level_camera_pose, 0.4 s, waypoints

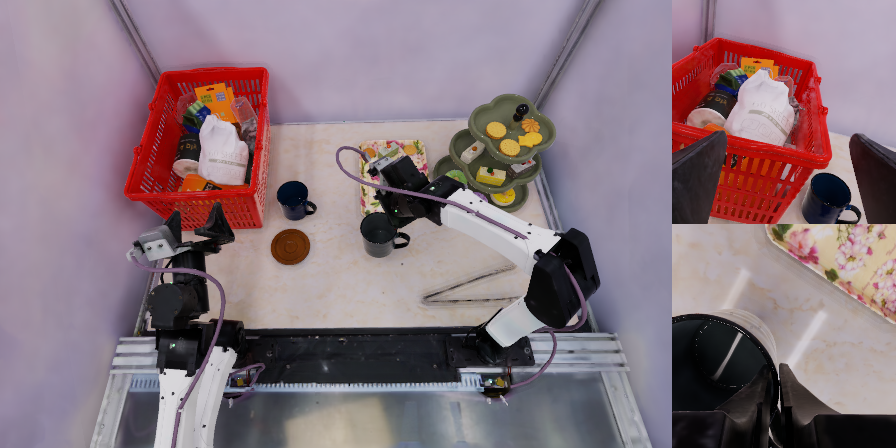R 109 804 465, -27 84 48, 86 -2 52, 7. L -297 608 375, -15 -31 94, 97 -25 8, 86. Camera 954, -3 87 49, 100 4 0
R527701366473584548586498552007 L426652344485469594597475508086

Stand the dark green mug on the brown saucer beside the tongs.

R574692365492581559599500514000
